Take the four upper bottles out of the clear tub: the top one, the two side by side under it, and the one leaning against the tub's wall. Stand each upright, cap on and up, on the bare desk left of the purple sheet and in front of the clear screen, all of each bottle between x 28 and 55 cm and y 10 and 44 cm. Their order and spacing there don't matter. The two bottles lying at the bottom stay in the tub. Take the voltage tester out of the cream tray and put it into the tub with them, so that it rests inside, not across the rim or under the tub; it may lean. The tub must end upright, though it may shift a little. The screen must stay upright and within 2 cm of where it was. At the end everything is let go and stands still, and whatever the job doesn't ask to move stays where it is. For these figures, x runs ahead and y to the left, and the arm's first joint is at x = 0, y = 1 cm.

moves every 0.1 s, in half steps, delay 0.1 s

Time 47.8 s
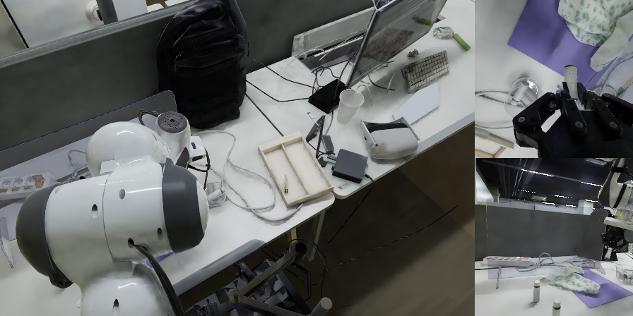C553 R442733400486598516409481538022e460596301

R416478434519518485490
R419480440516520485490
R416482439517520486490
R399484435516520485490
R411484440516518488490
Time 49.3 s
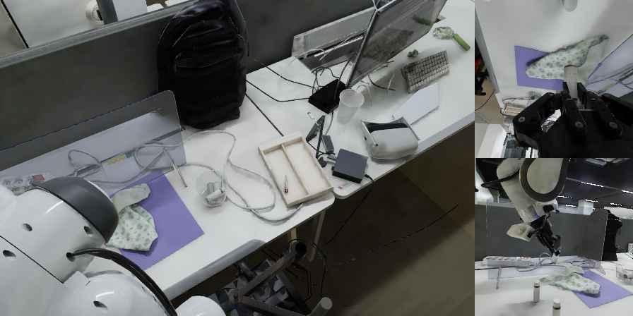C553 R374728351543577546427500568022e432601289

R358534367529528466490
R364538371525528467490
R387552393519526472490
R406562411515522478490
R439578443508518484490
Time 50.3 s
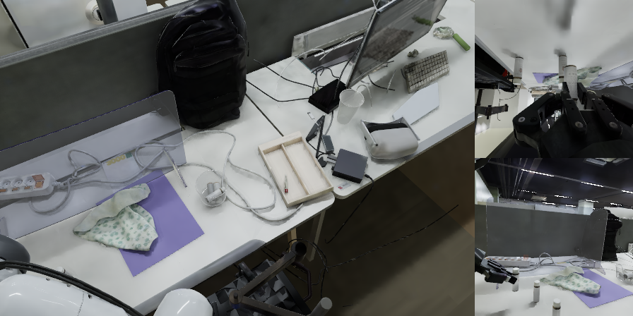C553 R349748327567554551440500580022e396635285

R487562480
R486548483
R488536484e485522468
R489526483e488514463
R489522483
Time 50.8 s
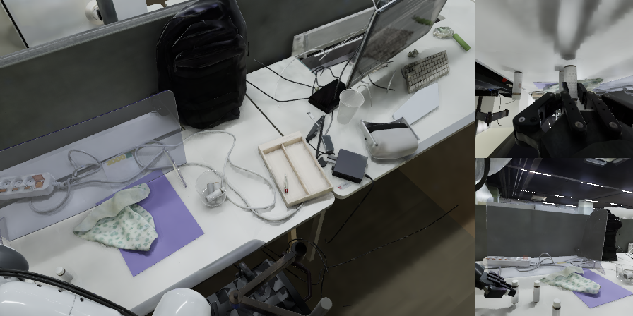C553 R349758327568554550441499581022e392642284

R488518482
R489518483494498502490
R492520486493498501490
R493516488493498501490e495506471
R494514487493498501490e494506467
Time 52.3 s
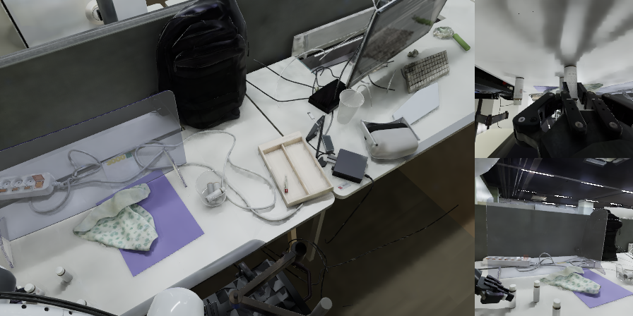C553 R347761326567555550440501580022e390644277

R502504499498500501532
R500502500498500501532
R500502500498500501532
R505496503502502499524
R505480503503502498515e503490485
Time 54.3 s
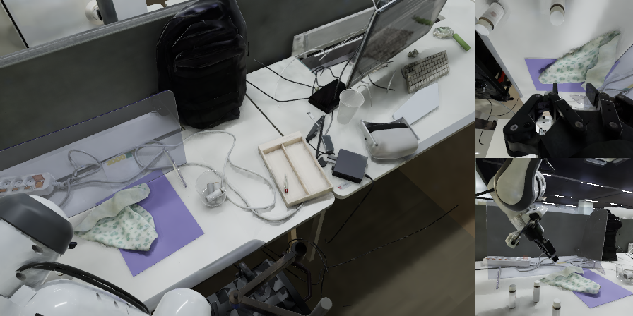C553 R382734358552580529445505584053e424604287

R693478584469502535480
R687484581466504537490
R681492576464506541500
R675496572461506544500
R671502571459506545500
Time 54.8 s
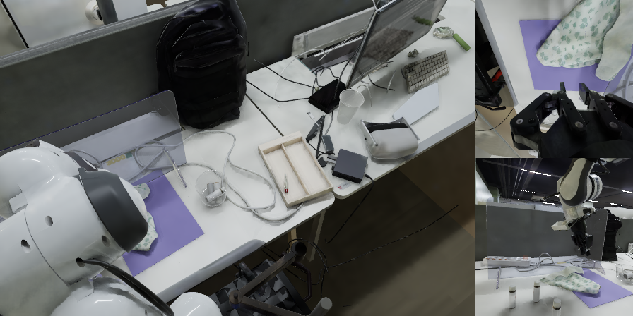C553 R420731382529596506448510585031e445597295

R665506573458504546500
R660508579458504546500
R658512586454504545500
R655518589450504543500
R652524594448502544500
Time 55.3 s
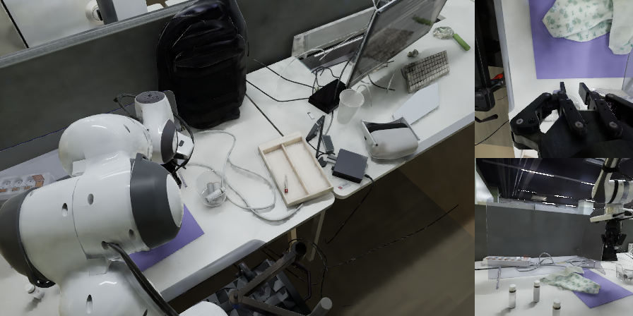C553 R450730395499599485449512585031e453600306

R634532588450502540500
R619542582452500539500
R580564559458500531500
R552580540466498525500
R518588516474498516500
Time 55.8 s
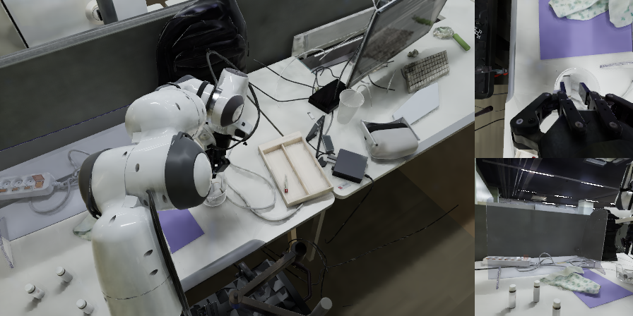C553 R476735410474590465448518584031e460618331

R496584498479496509500
R484554490484498505500
R483528485485498504500
R490504487490500503500
R494492487490500503500
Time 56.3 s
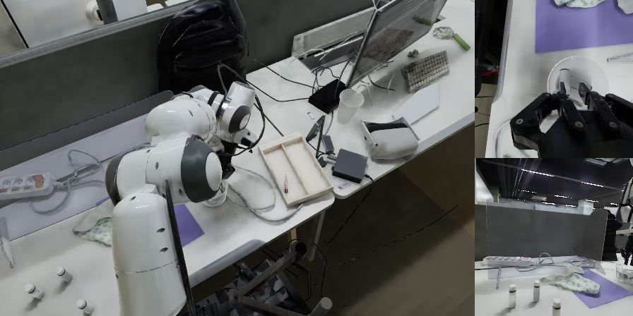C553 R477749413471586459446521582031e463632341

R496488485490502503500
R496488483490502503500
R497490480490502503500
R497490480490502503500
R498492484490502503500
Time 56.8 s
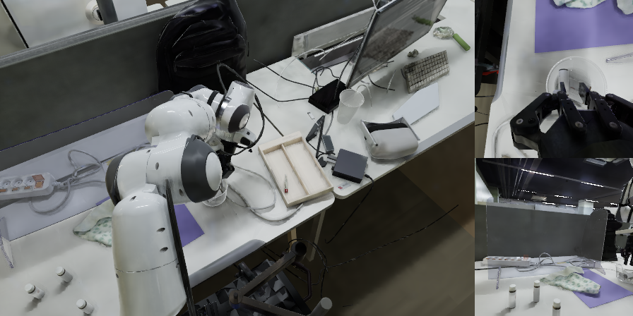C553 R476749412471586458446522581031e463632341

R498494488493502501500
R502496493
R503500498
hold
hold
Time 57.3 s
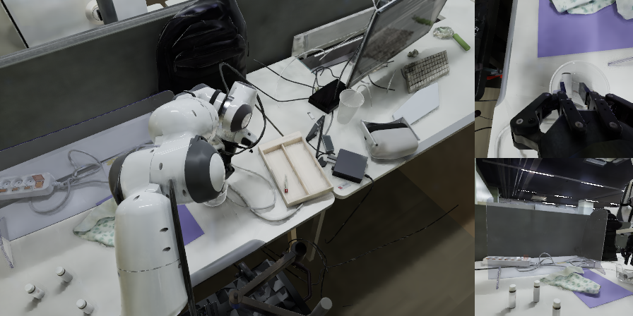C553 R476748411469584456446523581031e464632341

hold
hold
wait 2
R500506497
R500510497
R499522493
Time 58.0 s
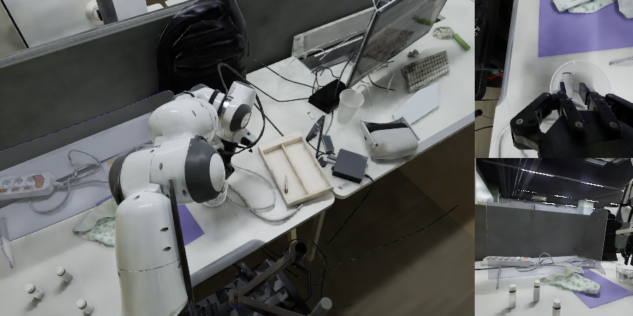C553 R476748411470584455446524581031e464633342

R497532490
R496542488503500498500
R494548487
R496546488506500498500
R496540488506500498500
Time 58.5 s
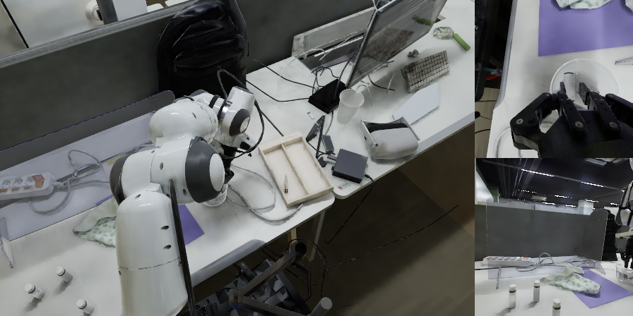C553 R476754409471584454447526580031e464635343

R495532491507500499500
R497526492507500499500
R495522494507500499500
R495522494507498499500
R495522494508498501500
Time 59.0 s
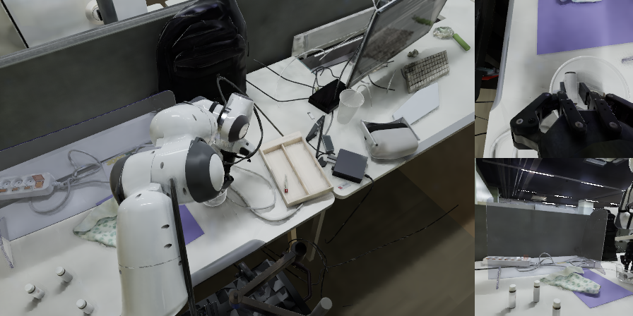C553 R476758407471584454447526581031e464636343

R495524494508498501500
R495520494507498502500
R496516495507500502500
R496512498507500502500
R496510498507500502500
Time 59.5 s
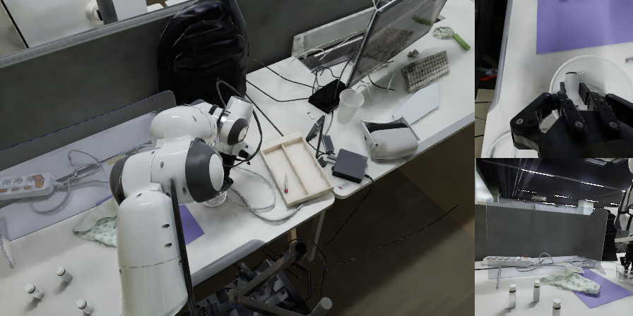C553 R476760406471584453447527580031e464636343

R496508501508500501500
R496508501508500501500
R494506499507500502500
R495500497
R496494495503500500468
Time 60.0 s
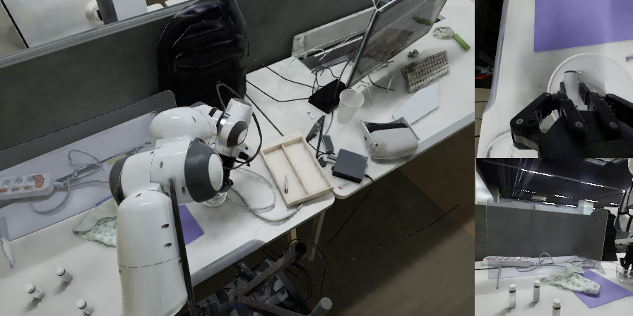C553 R475762407471585455447525581031e463636343

R499492498503500500468
R499492498500500500471
R500494497500500500478
R502498499500500500478
R502500499500500500478
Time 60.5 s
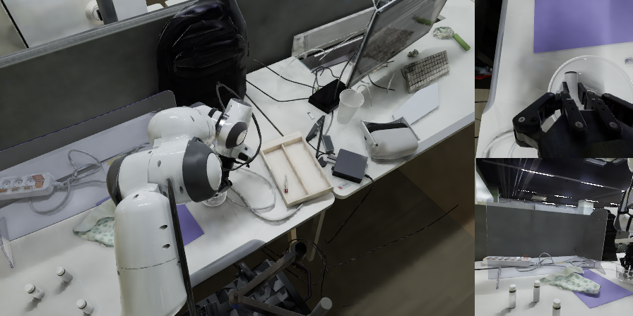C553 R475762406471585456447524581022e463635343

R500496500
R498490501
R497476502
R495464504
R494438505
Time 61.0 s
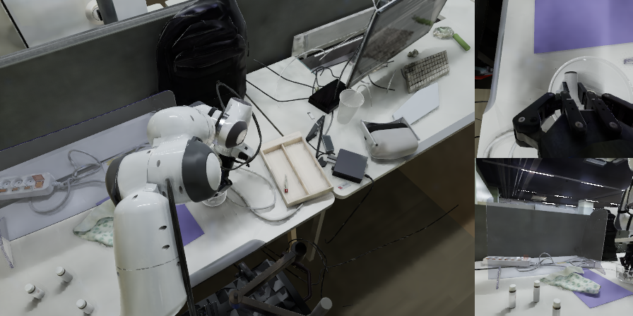C553 R475760407471586457447523581022e462634342

R492416503
R490402487
R489396473492500499490
R487404442490500497490
R485412417492500496490
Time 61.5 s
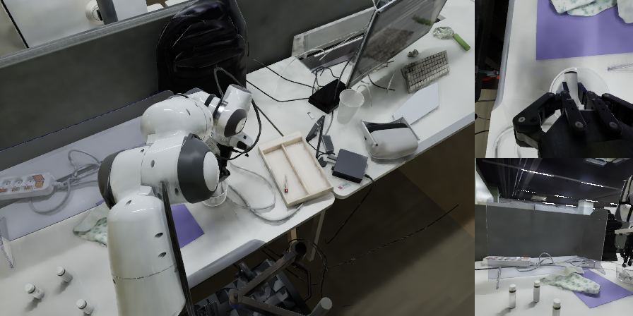C553 R473747408470586459446520582022e462626337

R485432414492500496490
R489448422492502496490
R496468447493502495490
R503484469495502494490
R509494485497500492490
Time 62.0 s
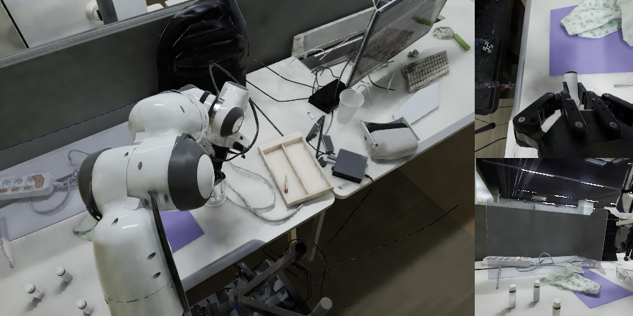C553 R469736397468585457445521581022e461615329

R512500496497500492490
R512500498497500492490
R508500504497500492490
R504498505
R502498506
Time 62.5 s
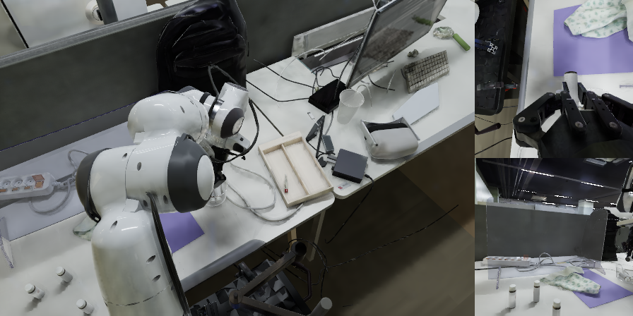C553 R470736395470585456446523581022e461614328

R501498507
R501498507
R499500506
hold
hold
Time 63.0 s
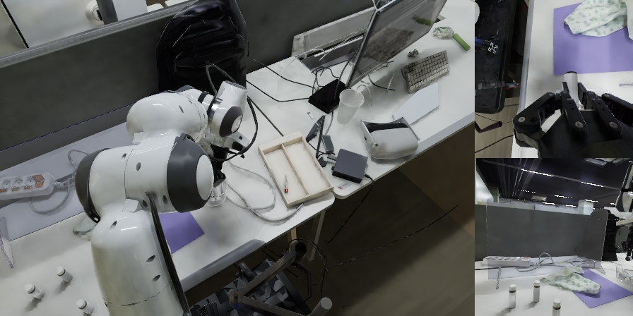C553 R470735396472585456446524581022e461614328

hold
hold
hold
hold
hold
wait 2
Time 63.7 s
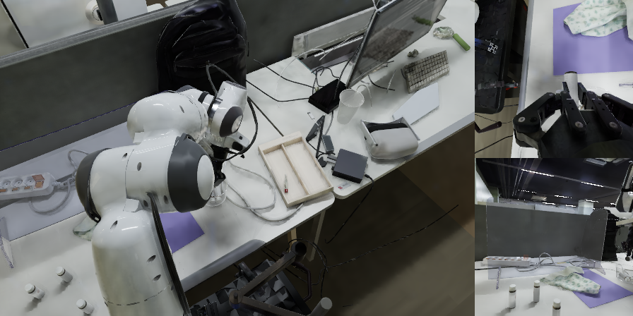C553 R470735396471585456447524581022e461614328

hold
hold
hold
hold
hold
R489496493503500498490
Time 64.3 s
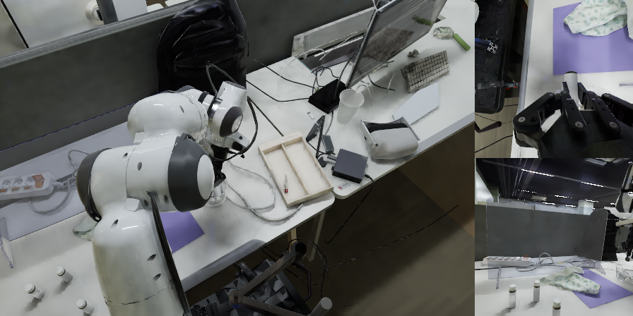C553 R470736396472585456446524581022e461615328

R479496486505500496490
R447496466513498490490
R419494447521496481490
R377490416532494472490
R344482391538492467490
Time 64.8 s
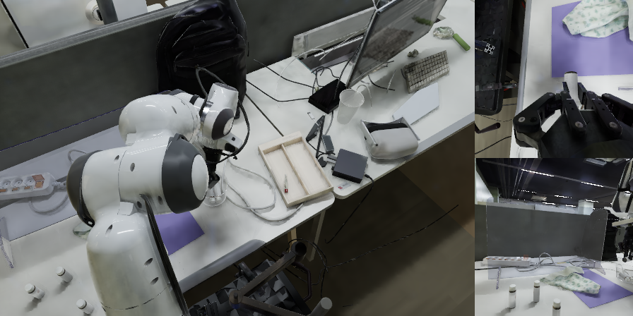C553 R465737395477588458446524581022e458611324

R323476368544492465490
R316474353547490465490
R319476347548490467490
R325478348549490469490
R333484349549490469490
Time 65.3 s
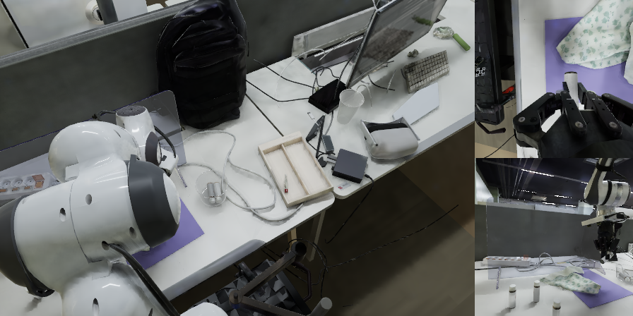C553 R432735377506598479446520582022e452597300

R339488350549490469490
R348496348551490467490
R352502347549490466490
R360508343548490461490
R367512343548490457490
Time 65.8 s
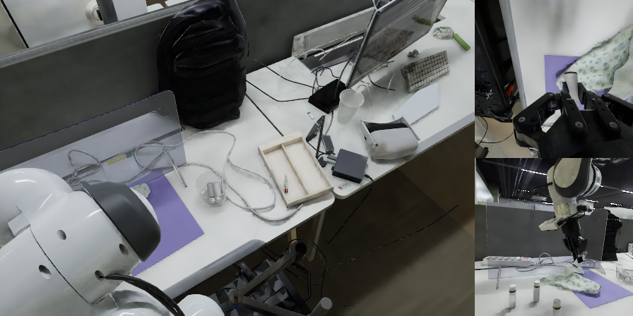C553 R401733350532594512444509582022e448594285

R365516350548488454490
R357522356548488451490
R360530366545490451490
R363538376544490452490
R386554402536492459490
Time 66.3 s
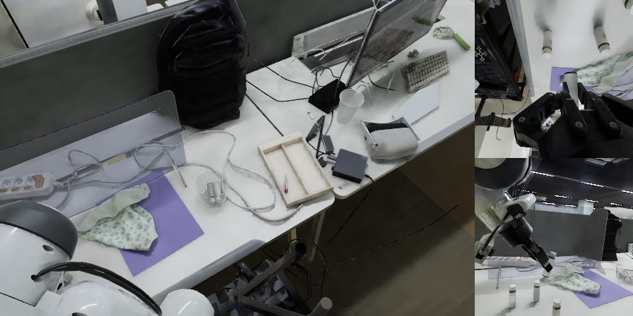C553 R376732321554573541439501579022e428601279

R405566422528494465490
R435582454518498475490
R458592477510500484490
R478598492505500491490
R490600497502500493490e445574472
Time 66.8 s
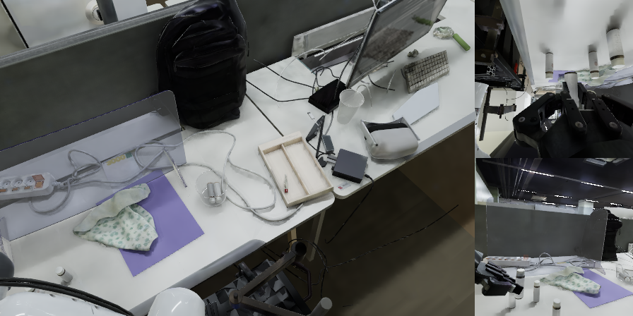C553 R362743308564556553437499577022e404620274

R496590498e456562464
R494586492
R495572484
R493560482
R495544484494500502490e489522458
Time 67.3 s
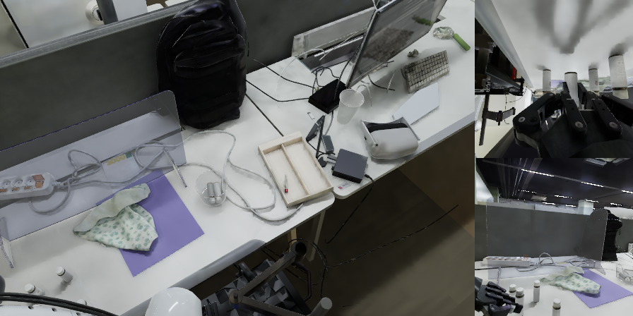C553 R362757310566551555436499577022e396631271

R496536485494500502490e493516452
R496530485494498502490
R495526484493496501490
R498528484491496502490
R498528488491498502490e498510458
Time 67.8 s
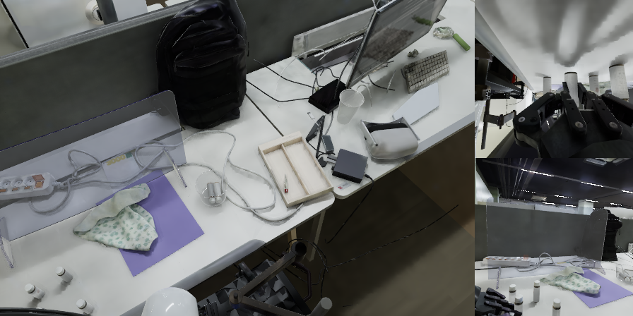C553 R361761309566551555437497578022e394635267

R500524490491498502490e499508454
R500520490493496501490
R497516487493496501490
R499514486492496499490
R498512488490498500490
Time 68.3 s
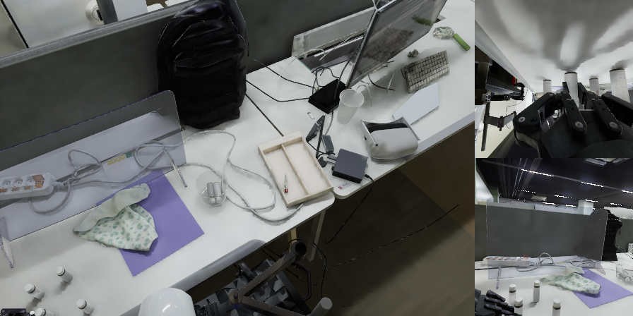C553 R361763309566551555437497578022e394636263

R498512491490498500490
R499510493493498501490
R502506493
R503504495
R503504495
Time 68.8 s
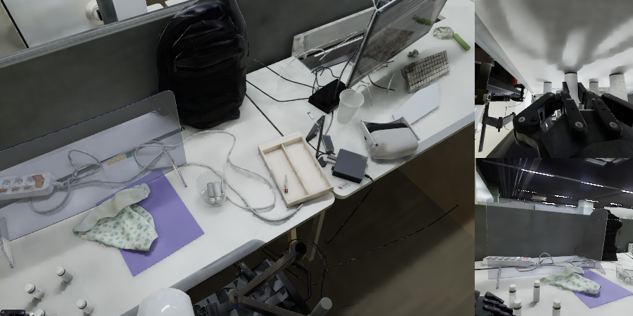C553 R361764309566553554437500577022e394636262

R505504496
R506504498
R504504499
R504504499
R503502500498500501532
R500500500498500501532
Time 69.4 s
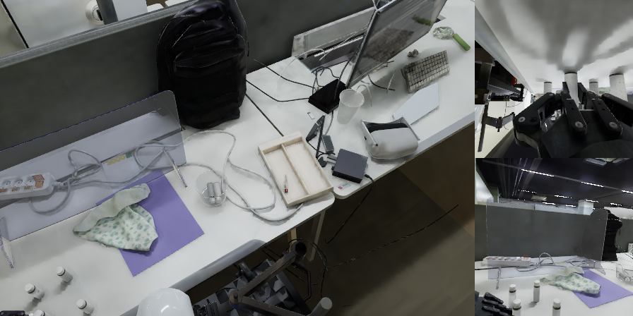C553 R361764308565553554436500577022e394636261

R500500500498500501532
R501494502500500500524e503500478
R498478501500500500515e509492473
R496464501502500499506
R491428495
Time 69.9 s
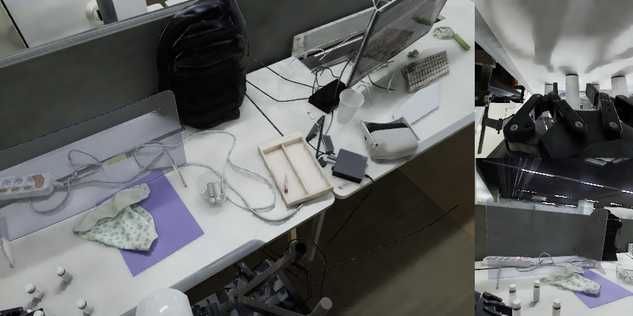C553 R361765308565555553437501577054e394635259

R488394492
R495356497500500500500
R503330500e567396495
R528342526492496503500e584378509
R551364548487494506500
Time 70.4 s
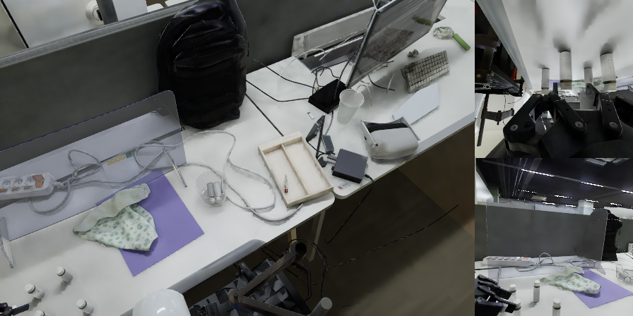C553 R357750308563556554436500576054e399628258

R588406588477488510500
R610440622470482517500
R631462649463478522500
R644470659459478525500
R649472658456476528500
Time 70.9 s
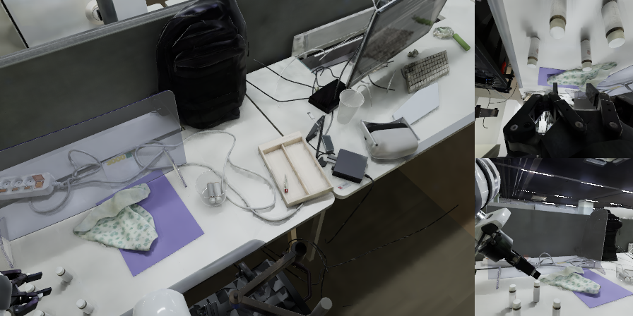C553 R370738329555568549430505571054e415609266

R644470651456476528500
R643470641457474529500
R641472635461472528500
R647474626466472525500
R652476617471472521500
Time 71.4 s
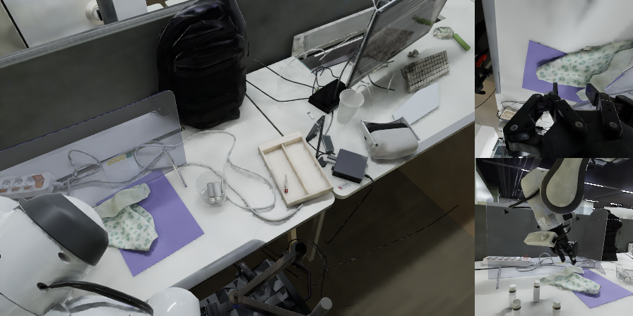C553 R400736363535588532419511558054e439596284

R660480608475472517500
R667484600480470516500
R673488595481472515500
R670490592481472515500
R620490563487480510500
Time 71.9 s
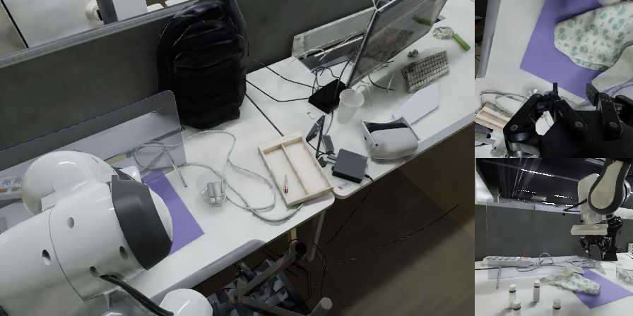C553 R429735382521595524411509544054e452594290

R612492564488480507500
R575496545491484505500
R591498560490482503500
R576500557493484501500
R610500574490482500473
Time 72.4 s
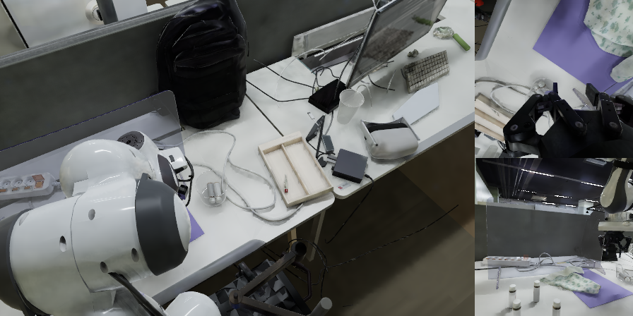C553 R449733391511598519406504534054e456594294

R638502587488478502473
R670504592488478502475
R689506590488478502485
R692508577490478500495e534540588
R689510570491478502500e546542586
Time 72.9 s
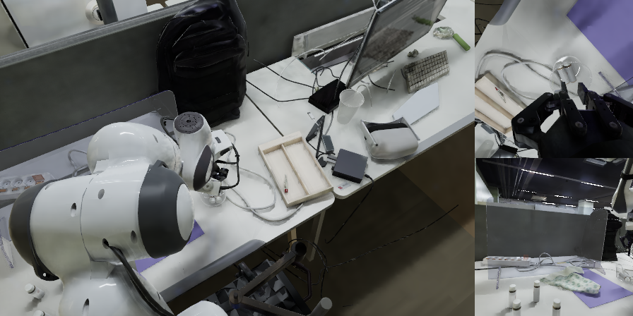C553 R483733405507598518403503523027e458598305

R685510562492480503500
R685510562494480505500
R682512562495480507500
R680512566497480505500
R656528565497482505500
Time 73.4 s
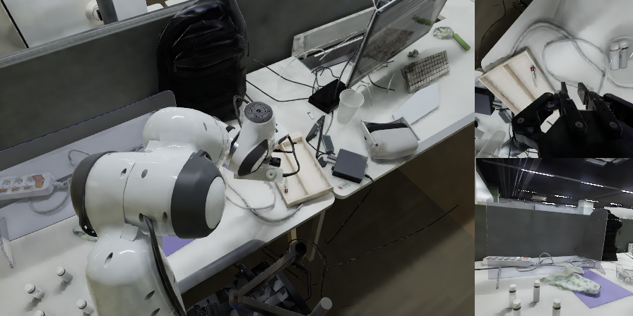C553 R518733412506598518401503515027e467604316

R635542564498484507500
R592572557496486508500
R560594552496488508500
R525596544495490507500
R504586540495494507500
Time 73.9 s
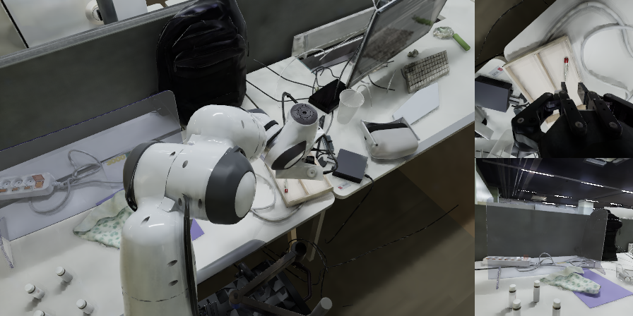C553 R543744418504598518400503508027e478616328

R495556535497494505500
R493530533501496504500
R495510529501496504500
R497500525
R496498521
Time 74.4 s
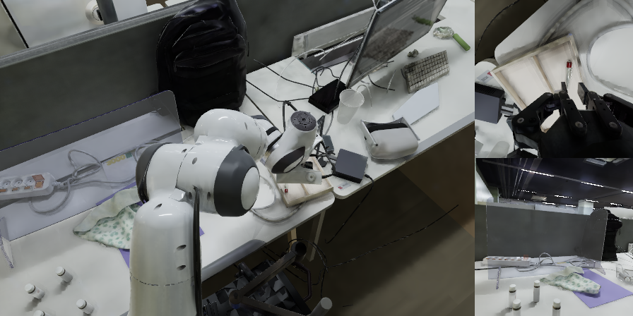C553 R543751420503599516400502507027e480622334

R495498519
R494500518
R494500515
R496502508
R497502502
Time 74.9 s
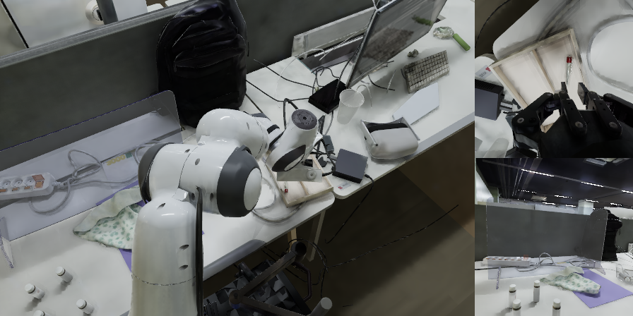C553 R543751422502598518400501506027e481623334

hold
hold
hold
hold
hold
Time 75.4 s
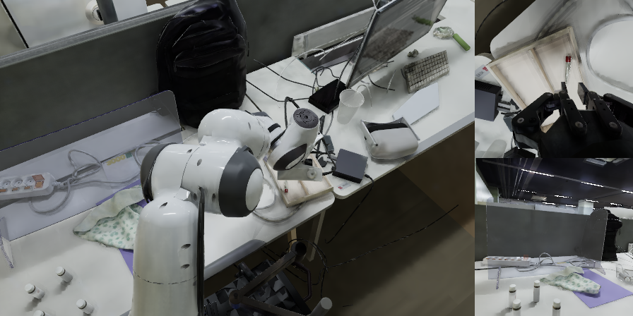C553 R542751423501599517400500506027e481623334

hold
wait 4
R499504498
R500510500
R500526503
R501538504
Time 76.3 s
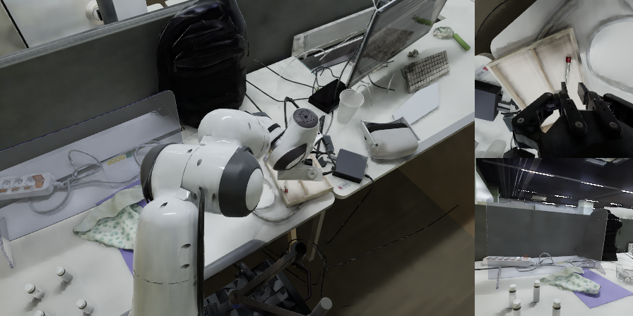C553 R542752423501599517400500505027e481624334

R502550509
R506554513
R509556518
R513554523506502498500
R512546524508502497500
